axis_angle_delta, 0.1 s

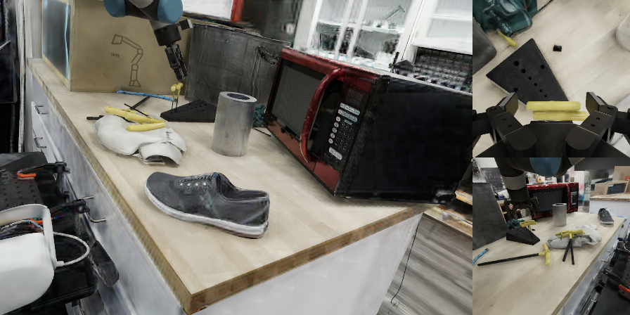R 683 290 143, 37 -26 -89, -57 -82 0, 85. Camera 164 -653 317, 61 71 -37, 79 -59 18

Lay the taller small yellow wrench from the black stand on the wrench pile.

position: 0.1 -0.3 -2.6; rotation: -0.12 0.41 -0.91 0.4
